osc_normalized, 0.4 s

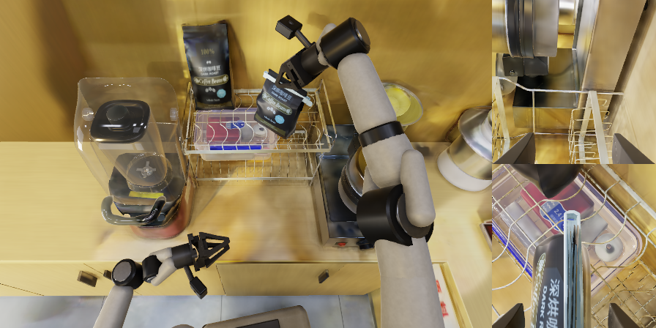R 645 -129 437, 42 44 -79, 64 -76 -9, 43. L 355 74 161, 13 -99 -9, -9 8 -99, 39. Base. Camera 115 68 916, 53 -10 -84, -18 -98 1

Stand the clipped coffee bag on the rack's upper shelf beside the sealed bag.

[-0.261, -0.097, 0.217, 0.022, 0.004, 0.018, 0.03, 0.000, 0.000, 0.000, 0.000, 0.000, 0.000, 0.10, 0.000, 0.000, 0.003]
